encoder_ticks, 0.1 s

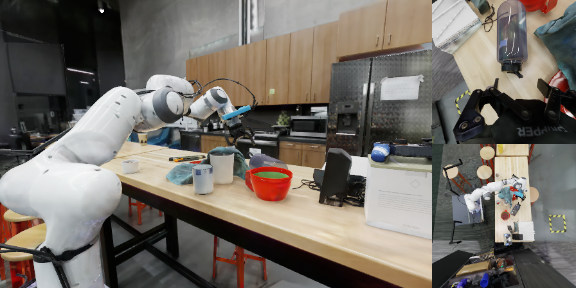R joints 12 48 -19 -48 -19 88 -41, 734 -102 106, -12 -54 -83, -67 66 -33, 84. Camera -186 -469 288, 85 50 -16, 50 -87 -4
2188,2594,1836,1505,1828,3050,1582,84

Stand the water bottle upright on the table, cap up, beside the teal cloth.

2179,2608,1838,1527,1824,3044,1580,83
